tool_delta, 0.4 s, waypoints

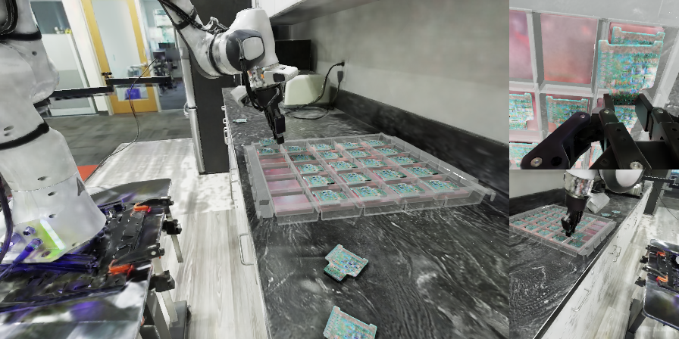R 66 262 725, 21 98 4, -22 1 98, 29. Camera 324, -2 45 89, 100 3 0

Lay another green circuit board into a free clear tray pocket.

R507438507501500511471
